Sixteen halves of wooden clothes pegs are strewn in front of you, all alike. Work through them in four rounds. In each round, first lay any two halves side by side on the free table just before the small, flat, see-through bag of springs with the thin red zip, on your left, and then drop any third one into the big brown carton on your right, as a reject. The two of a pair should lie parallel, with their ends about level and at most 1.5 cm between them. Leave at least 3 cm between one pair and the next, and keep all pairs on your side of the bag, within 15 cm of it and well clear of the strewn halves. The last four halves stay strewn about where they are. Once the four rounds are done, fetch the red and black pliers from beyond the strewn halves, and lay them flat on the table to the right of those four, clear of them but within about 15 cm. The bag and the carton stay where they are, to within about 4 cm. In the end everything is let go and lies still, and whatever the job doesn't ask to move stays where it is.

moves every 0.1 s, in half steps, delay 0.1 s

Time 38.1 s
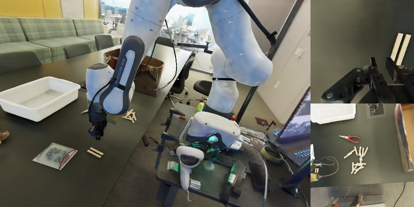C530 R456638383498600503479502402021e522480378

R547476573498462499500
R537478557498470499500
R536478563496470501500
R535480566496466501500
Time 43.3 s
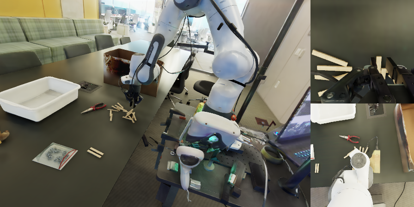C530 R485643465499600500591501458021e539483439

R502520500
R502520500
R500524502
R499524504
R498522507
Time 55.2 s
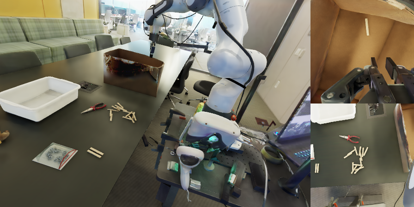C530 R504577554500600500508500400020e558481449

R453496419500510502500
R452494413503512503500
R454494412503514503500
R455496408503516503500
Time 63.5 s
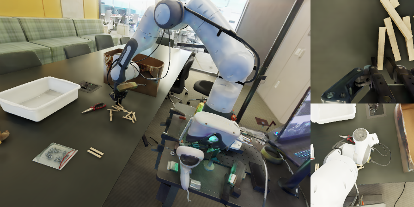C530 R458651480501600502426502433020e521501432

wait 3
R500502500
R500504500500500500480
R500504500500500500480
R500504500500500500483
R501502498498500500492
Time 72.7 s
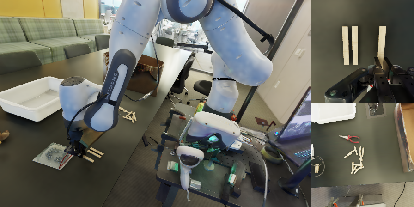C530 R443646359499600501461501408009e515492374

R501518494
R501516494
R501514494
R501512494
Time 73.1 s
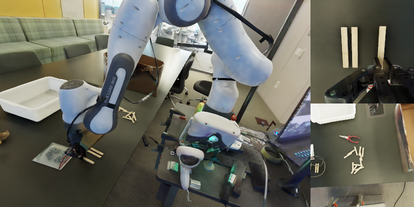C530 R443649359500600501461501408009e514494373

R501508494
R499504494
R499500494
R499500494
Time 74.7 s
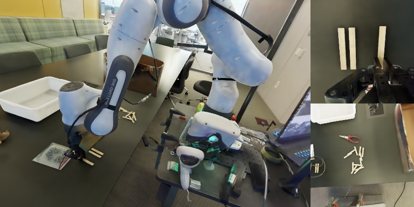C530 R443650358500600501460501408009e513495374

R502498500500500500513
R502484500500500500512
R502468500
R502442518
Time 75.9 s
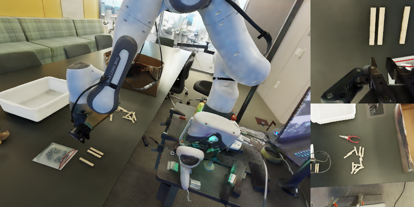C530 R441638375497600501461500408021e517486383

R520474563501492496500
R517476570501492496500
R516478572499490496500
R516480583499488496500
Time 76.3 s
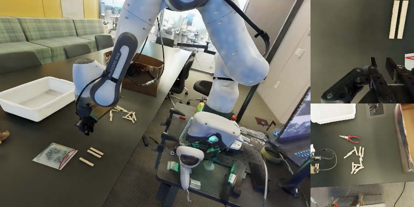C530 R442637386498600502464501407021e518484389

R514480565499490496500
R515482568499490496500
R513482571499490496500
R514482581499488496500
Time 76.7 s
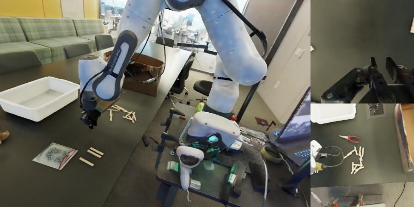C530 R442637398498600501467501405021e518484395

R511482563499490496500
R510482567499490496500
R507482572499488496500
R506482583500486498500
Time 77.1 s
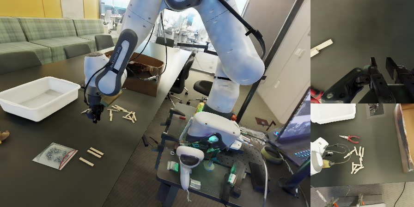C530 R443637409498600501471501404021e519484400

R506484565499490496500
R505486569499490496500
R503486571499488496500
R502488582499486496500
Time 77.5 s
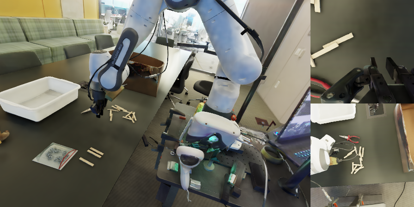C530 R444636421498600501475501403021e520484406

R501490564499490496500
R500494568499490494500
R501500572499488494500
R500502582499488494500
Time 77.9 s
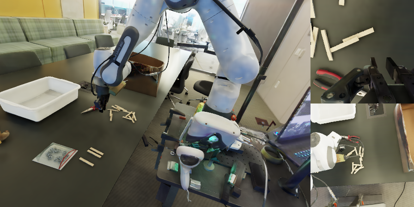C530 R444635432497600502479501402021e521484412

R497504565499490494500
R497508571499490494500
R497510571499490494500
R496512575499488496500
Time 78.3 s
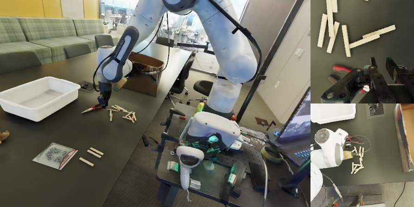C530 R445635443498600502483501402021e522486417

R495510557499490496500
R496514550497492497500
R495514540497492495500
R494516536497492495500
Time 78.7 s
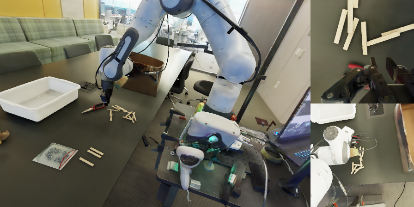C530 R445637453497600502486502401021e522489421

R495512530499492494500
R493516522499492496500
R494516516499492496500
R495518514499492496500
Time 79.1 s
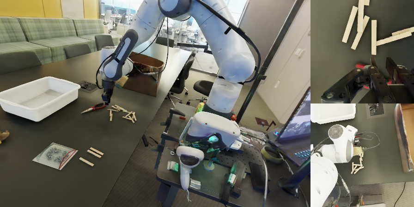C530 R445639457497600502488502401021e522491424

R497514511497494497500
R496516509497496497500
R495516505497496497500
R495514503
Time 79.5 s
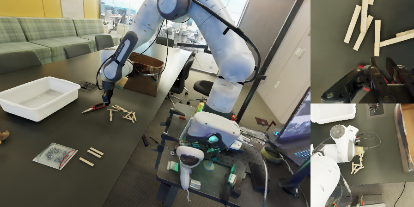C530 R445641458498600502489501401021e521493425

R494512501
R494512501
R494508501
R495506503
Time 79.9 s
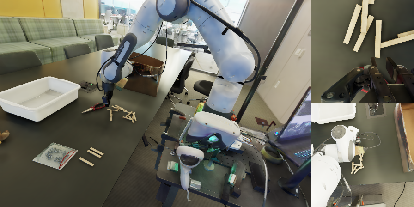C530 R445643458498600501489501401021e521494425

R495502503
R495500503
R497500503
R497500503
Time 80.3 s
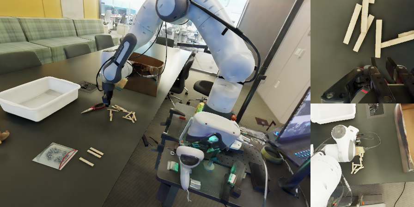C530 R445643459498600501490501401021e520495426

hold
hold
hold
hold
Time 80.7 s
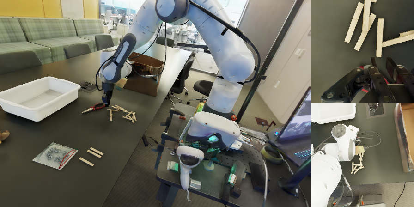C530 R444643459499600501491501400021e520495426

hold
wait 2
R500510498
R500520498
R500522498
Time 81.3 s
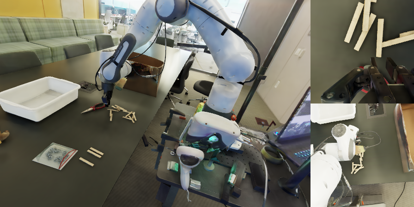C530 R444644459499600501491501400021e520496426

R498524499
R496522501
R494522501
R494518501
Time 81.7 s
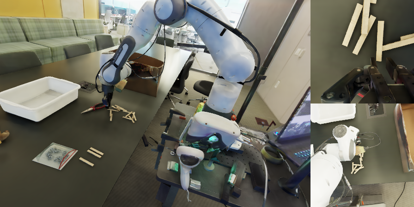C530 R445647459501600500491500400021e519498426

R492516502
R492516502
R492514502
R492512502
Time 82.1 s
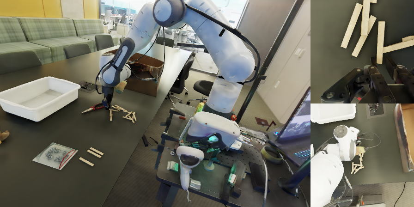C530 R445649458501600500491500400021e519500427

R492510502
R491506504
R491504504
R491504504
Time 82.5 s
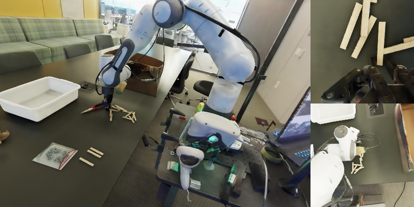C530 R445650458501600500491500400021e518501427

R492504502
R492504502
R494502501
R496502501
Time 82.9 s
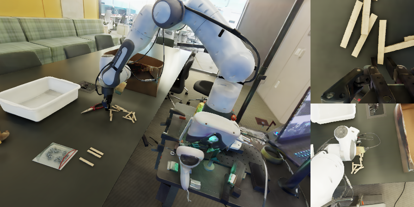C530 R444651459500600500491500400021e518501427

hold
hold
hold
hold
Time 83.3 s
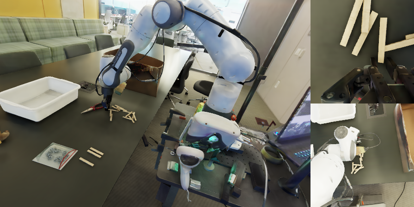C530 R444651459499600500491500400021e518502427

hold
R504500499502500500480
R504500499502500500480
R504500499502500500483
R503500497500500498491
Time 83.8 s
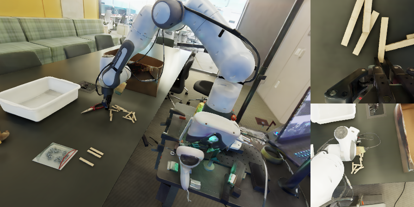C530 R444651459499600501491501400009e518502427

R503492497500500498491
R503484497500500498492
R503468497
R503454497
R505442497
R509438496
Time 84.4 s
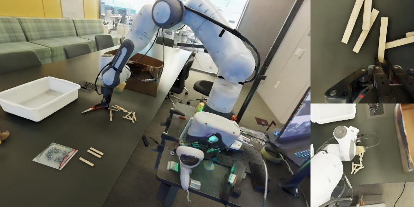C530 R443649459498600502491501400009e518501426

R515442494
R519448493
R518462491
R518472491497500495492
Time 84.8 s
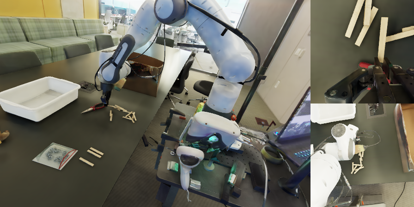C530 R442643460497600502491502400009e519497425

R518478491497500495492
R517482492497500495492
R517482494
R515482494
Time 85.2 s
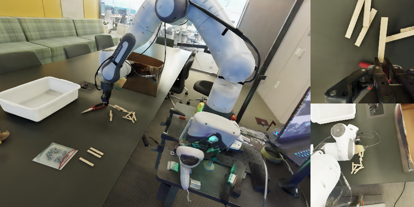C530 R442643459497600502491502400009e520495425

R513482495
R509486496
R505492497
hold
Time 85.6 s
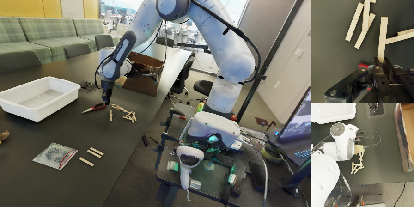C530 R444640459499600501491501400009e521494425

R500504498
R498506500
R497504503
R497504503
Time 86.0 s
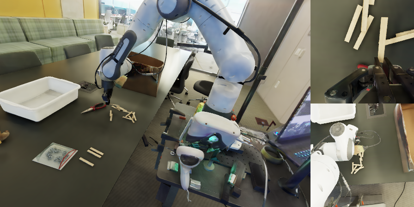C530 R445640458500600501491501400009e521493425

R497504503
R496504501
R496504501
R496504501
R496504501
R496504501
R496504501
R496504501
R497504503
R495504503
R495502503
R495502503
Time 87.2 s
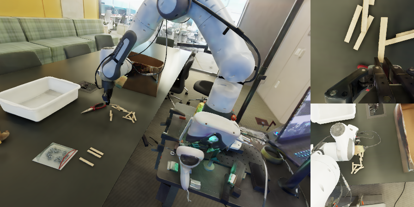C530 R445640458500600501491500400009e521493425

hold
hold
hold
hold
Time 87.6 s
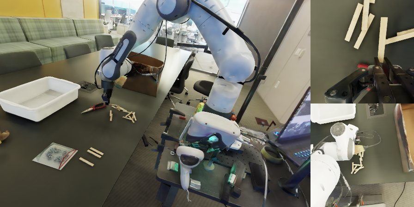C530 R444640459499600501491501400009e521494425

R500488490
R500478482500502500492
R498474451500504500492
R498470426500506500492
R503470413502508500492
R509472401502510500492
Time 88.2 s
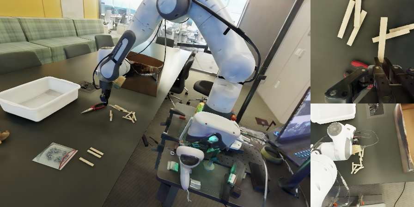C530 R442640454499600500491500400009e520493423

R512474398502512500492
R515474402502512500492
R517476426502512500492
R517478428502512500492
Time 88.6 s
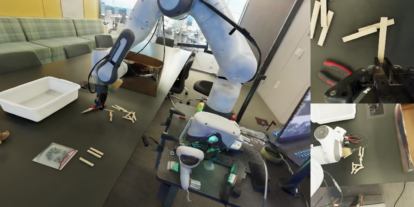C530 R440639438500600500488500401009e519490416

R517478426502514501492
R516480416504514501492
R518480430504512501492
R517480426504512499492
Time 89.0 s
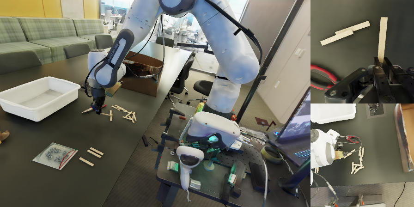C530 R440638426500600500484500401009e518488410

R516480424502514501492
R514480416502516501492
R516482432502514501492
R516482430502514500492
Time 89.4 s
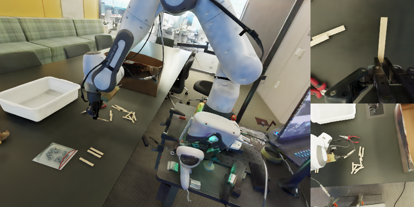C530 R439638414500600500480500402009e517487404

R515482426502514500492
R513482419502516501492
R514482433504512501492
R514482431504512501492
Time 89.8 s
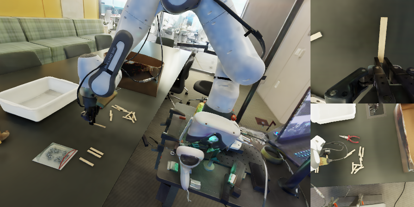C530 R439638402500600500476500403009e516487398

R513482427502514501492
R511482419502516501492
R513482435502514501492
R512484433502512501492
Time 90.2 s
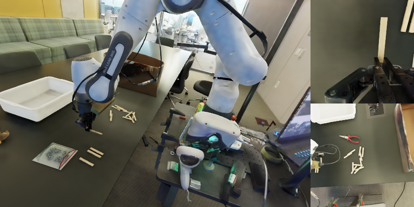C530 R439638390500600500472500404009e516486391

R510486430502512500492
R508488422502514500492
R507488436502512500491
R504494433504512499492
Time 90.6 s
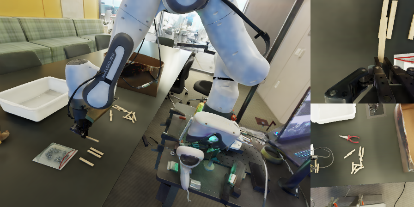C530 R439638378499600500468500405009e516486385

R504500431504512499492
R502508423504512499492
R502508442503510497492
R501518446503510497492
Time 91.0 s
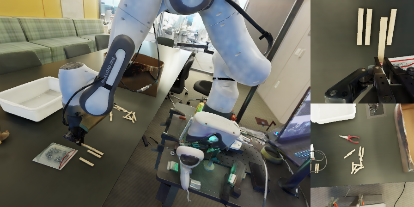C530 R439638366498600500465499406009e517487379

R499524455503510497492
R501526461503510497492
R501530469503508497491
R501532479503506497491
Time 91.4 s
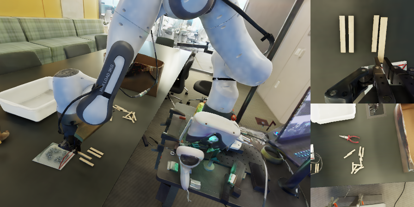C530 R439641357499600500463499407009e516490375

R499530488503506497492
R500526498503506497491
R499524502504506499492
R499520504504506499492
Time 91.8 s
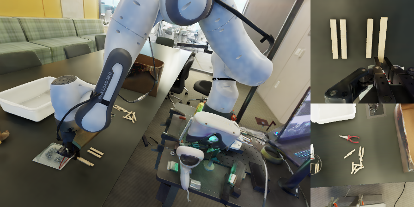C530 R439645355499600500462500407009e514494373

R499518504
R499516502
R499514502
R499512502
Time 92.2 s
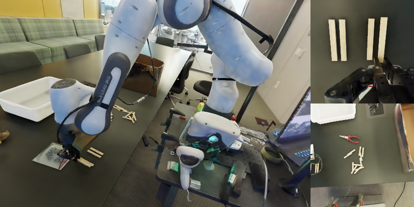C530 R439648355500600501462501407009e513496372

R499508502
R499504502
hold
hold
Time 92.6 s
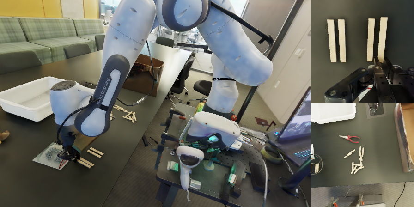C530 R439649355500600501462501408009e513497372

hold
hold
hold
hold
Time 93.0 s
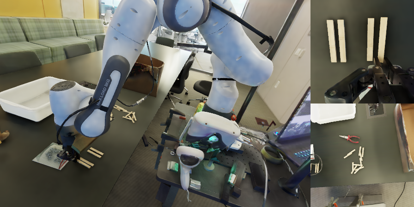C530 R439649355500600502460502408009e513497371

hold
hold
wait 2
R502500500498498500515
R502500500498498500515
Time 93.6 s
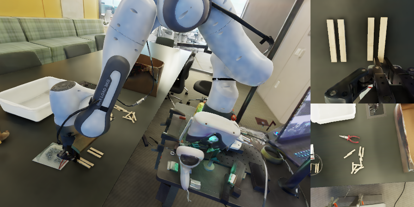C530 R438649355500600502460502408009e513497371

R502484500500498500515
R504468501500498498512
R507444521500502498500
R510420541500504498500
